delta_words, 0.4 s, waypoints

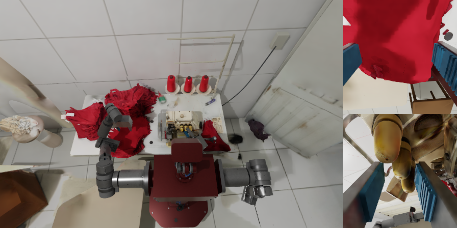R 96 1152 501, -51 -6 86, -37 92 -15, 31. L -331 1138 512, 4 100 1, 100 -4 -2, 74. Camera 1330, -1 87 49, 100 1 0

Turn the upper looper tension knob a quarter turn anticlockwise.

R down 2 away 1 cw 1 tipleft 7 close 16 L tipaway 0
